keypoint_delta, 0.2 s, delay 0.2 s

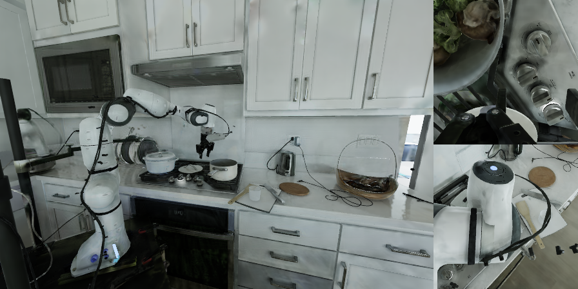R -85 256 1020, -11 98 19, -72 5 -69, 56. Camera 473, 0 17 99, 100 0 0

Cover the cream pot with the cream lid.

R446512648472505487513499467
